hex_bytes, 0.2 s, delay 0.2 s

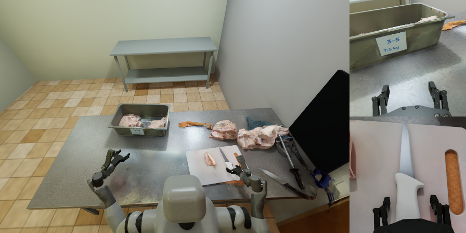R 402 1089 490, -19 68 71, 97 0 25, 72. L -417 977 569, 34 29 89, 93 1 -36, 72. Camera 1123, -2 72 69, 100 3 0

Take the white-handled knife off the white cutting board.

7FC7FB7FF80F7F47F8D3C800800800800800800000
